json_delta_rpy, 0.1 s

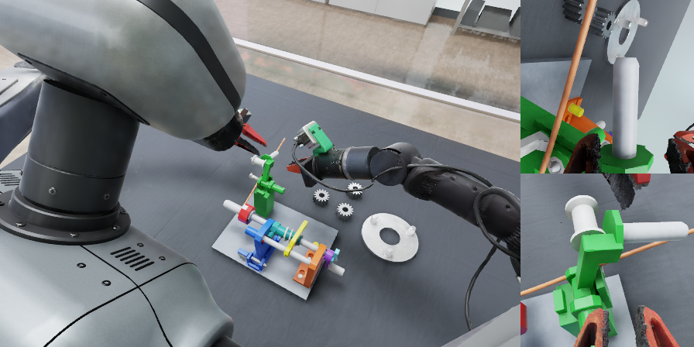R 442 -35 187, 11 81 -57, 96 -23 -16, 11. L 473 79 167, 11 -89 -44, 32 -39 87, 28. Camera 4 -197 696, 57 33 -76, 50 -87 0

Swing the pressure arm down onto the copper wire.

{"right": {"grip": 0.12}, "left": {"position": {"x": 0.0, "y": -7.4, "z": -3.7}, "rotation": {"roll": -0.1, "pitch": 0.2, "yaw": 0.0}, "grip": 0.35}}
